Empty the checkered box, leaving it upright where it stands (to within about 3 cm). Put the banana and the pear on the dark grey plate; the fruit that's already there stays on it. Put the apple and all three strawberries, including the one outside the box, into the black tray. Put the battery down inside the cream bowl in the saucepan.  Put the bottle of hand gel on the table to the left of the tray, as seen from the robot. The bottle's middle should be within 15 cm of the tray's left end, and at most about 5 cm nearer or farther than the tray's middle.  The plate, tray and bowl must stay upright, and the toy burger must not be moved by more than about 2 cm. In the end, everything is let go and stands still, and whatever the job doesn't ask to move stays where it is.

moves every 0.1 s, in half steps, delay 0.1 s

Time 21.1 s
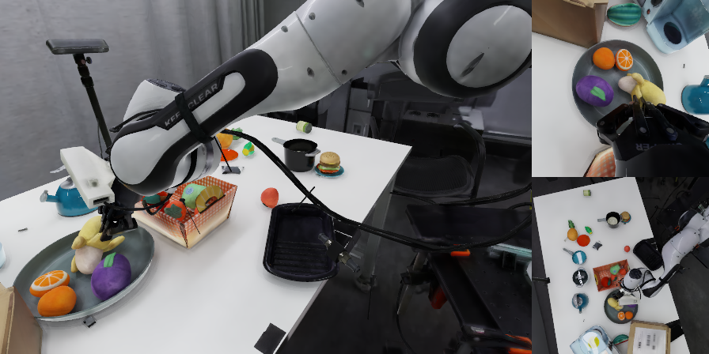C530 R415600360448585492435467568009e556507343

R480506496490504505492
R480506496490504505492
R480506496492504503517
R483504498493504505517
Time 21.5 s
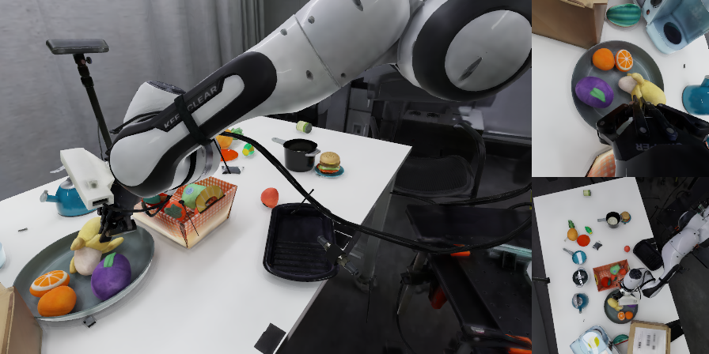C530 R415600359448585492436467569009e556508343

R486500501495502503516
R490496502496502502505
R493494505
R499494502
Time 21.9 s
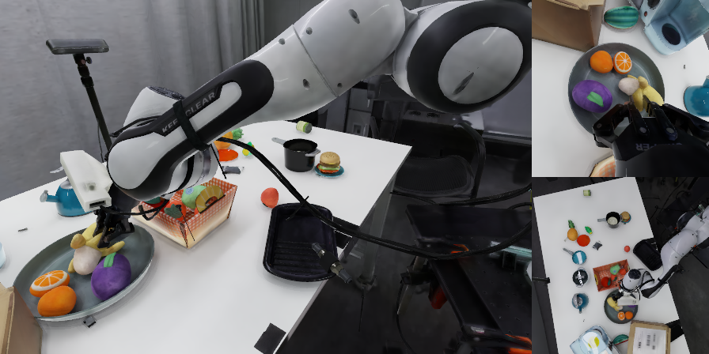C530 R413601359446584490437468571026e556511344

R501496498
R504500495
R507502495
R505502497
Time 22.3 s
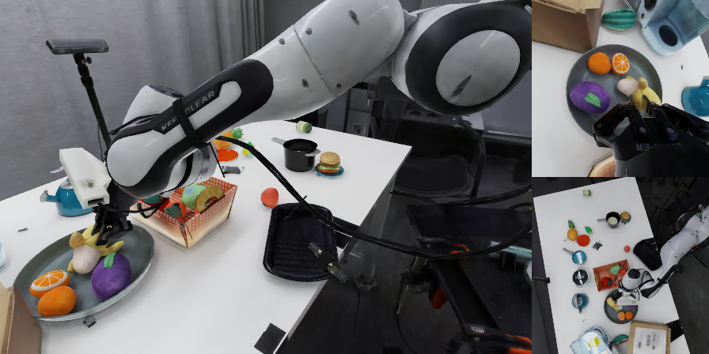C530 R412600360446583490438468571025e556512344

R504502498
R504500498
hold
hold
